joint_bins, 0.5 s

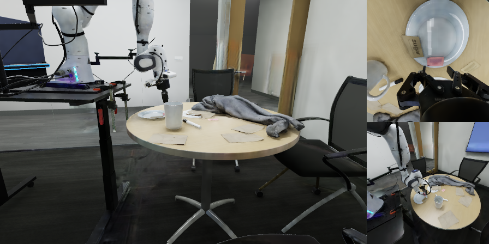R joints 3 46 -3 -136 -14 192 7, 470 28 46, 13 2 -99, -13 99 0, 72. Camera 618 -1175 332, -4 95 -29, 100 4 0

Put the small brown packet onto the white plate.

160 122 129 135 165 104 173 212
